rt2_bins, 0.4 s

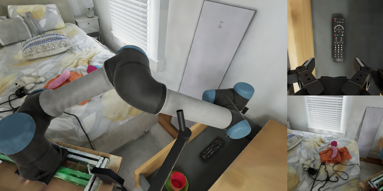R 410 -748 64, 2 1 -100, -61 -79 -2, 80. Camera -171 -470 752, 72 19 -67, 25 -97 0

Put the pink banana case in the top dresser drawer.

0 139 227 151 119 125 137 15
